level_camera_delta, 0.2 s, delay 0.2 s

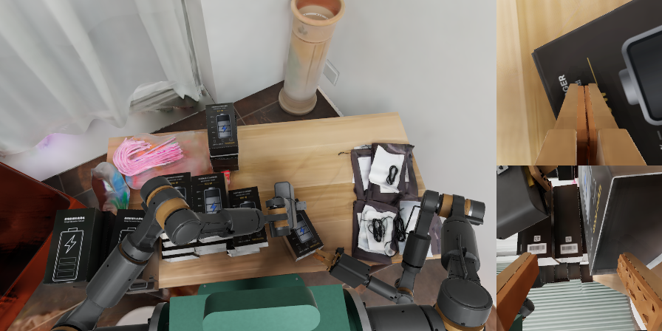R 218 1086 211, -87 5 50, 2 100 -7, 46. L 140 1084 368, 27 93 27, 7 26 -96, 0. Camera 1162, -1 90 44, 100 1 0

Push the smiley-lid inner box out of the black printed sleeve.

R491499519500499500500 L499502499499500501500
